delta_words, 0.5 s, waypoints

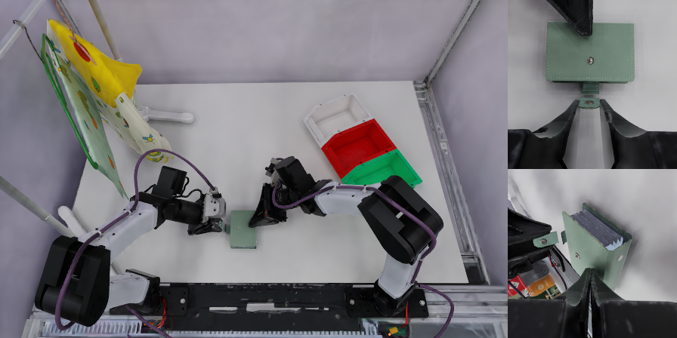R -32 932 340, -78 63 0, 63 78 1, 0. L -124 919 327, 81 58 0, 0 -1 -100, 20. Camera 972, -3 88 48, 100 3 0

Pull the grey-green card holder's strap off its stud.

R right 3 down 5 near 1 tipright 2 L left 13 down 19 near 1 tipnear 1 ccw 1 tipright 2 close 12
